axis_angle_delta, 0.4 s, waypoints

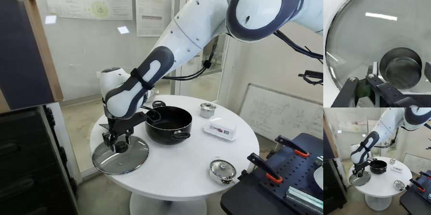R 602 398 42, 0 0 -100, -21 98 0, 69. Camera 45 569 520, 73 -51 -45, -56 -83 2

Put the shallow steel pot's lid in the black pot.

position: -1.1 -0.9 6.3; rotation: -0.43 0.85 -0.31 0.2; gripper: 6.8
